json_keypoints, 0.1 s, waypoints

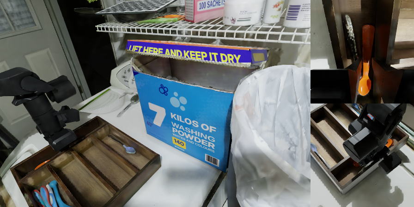R 413 -17 30, 0 -17 -98, -4 -98 17, 20. Camera 332 -523 437, 59 59 -55, 65 -75 -11
{"arm": {"points": [412.2, 3.4, 147.8, 413.7, 2.2, 26.2, 412.0, -37.2, 33.1]}}

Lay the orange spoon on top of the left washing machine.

{"arm": {"points": [412.1, 4.5, 144.4, 413.7, 2.6, 22.7, 412.2, -36.7, 29.9]}}
